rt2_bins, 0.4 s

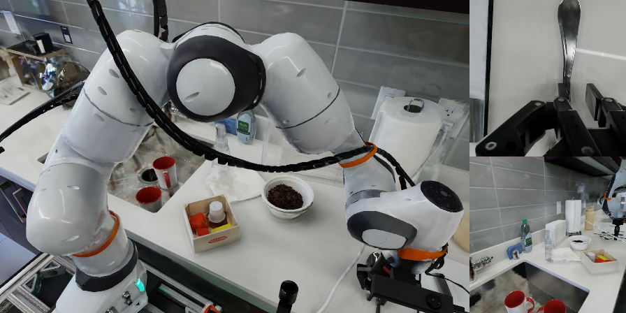R 281 -551 21, -1 2 -100, -20 98 2, 26. Camera -196 -444 733, 67 39 -63, 50 -86 0

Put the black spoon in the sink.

0 128 128 128 128 128 128 180
